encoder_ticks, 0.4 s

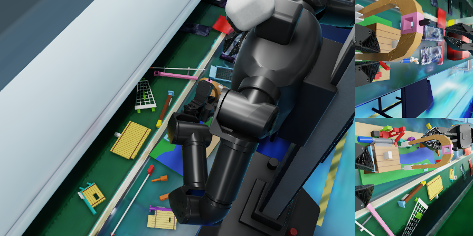R joints 50 -43 -35 -114 -21 -6 74, 234 -318 190, 25 78 -57, 95 -31 0, 22. L joints -2 43 -48 -132 5 30 -42, 181 -84 157, -11 -86 -50, -99 12 1, 12. Camera -68 731 1265, 26 -50 -83, -89 -46 0
2618,1560,1650,753,1811,1984,2887,22,2029,2541,1499,541,2106,2390,1570,12

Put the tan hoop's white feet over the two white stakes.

2618,1560,1650,753,1811,1984,2887,22,2032,2540,1498,558,2103,2372,1572,0
